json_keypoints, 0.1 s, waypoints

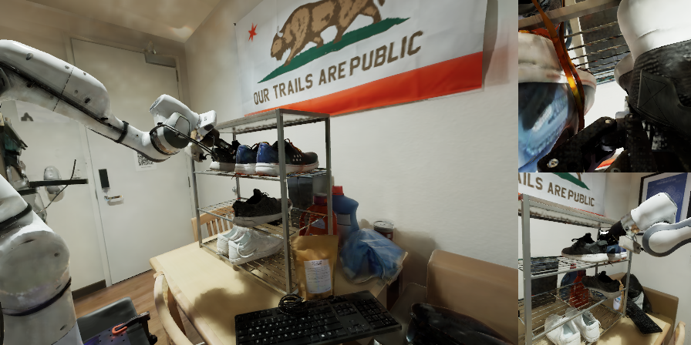R 608 63 508, 85 6 -52, 9 96 25, 9. Camera 86 -651 527, 67 73 -12, 73 -68 -7
{"arm": {"points": [505.7, 55.5, 569.6, 607.1, 48.8, 504.1, 609.6, 76.3, 511.4]}}

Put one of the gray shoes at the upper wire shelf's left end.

{"arm": {"points": [492.6, 56.7, 584.3, 594.5, 55.3, 520.1, 596.1, 75.0, 525.4]}}
